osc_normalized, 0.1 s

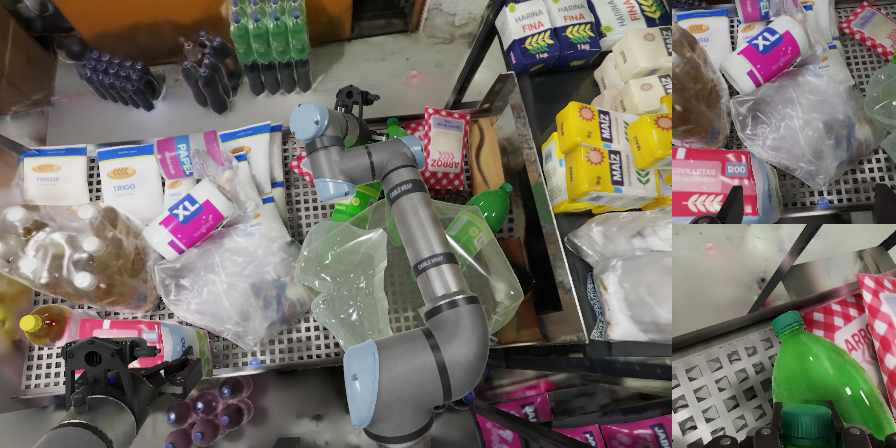R 882 -75 107, 28 -53 -80, -37 -83 41, 31. L 379 306 414, 46 0 -89, 0 -100 0, 87. Camera 365 46 1082, 29 -1 -96, -3 -100 0

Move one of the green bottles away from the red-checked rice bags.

[-0.014, 0.005, 0.033, -0.011, -0.029, 0.000, 1.00, 0.000, 0.000, 0.000, 0.000, 0.000, 0.000, -0.99]
